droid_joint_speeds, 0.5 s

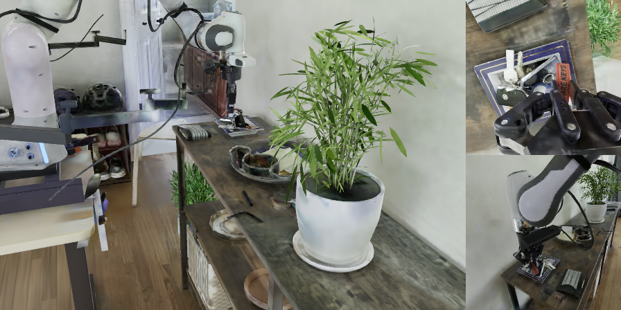R joints 6 37 9 -99 -7 136 32, 647 155 67, -1 0 -100, 26 96 0, 20. Camera 120 -1325 553, 31 86 -39, 94 -34 1

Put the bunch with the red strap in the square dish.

[0.02, 0.00, -0.02, 0.00, 0.02, 0.00, -0.02, 0.63]
